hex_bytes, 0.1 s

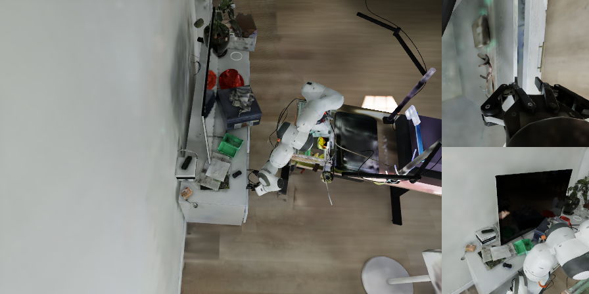R 219 2023 806, -51 83 22, 85 53 -5, 50. Camera 2320, 0 87 50, 100 0 0

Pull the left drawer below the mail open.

8038068028008008006CF
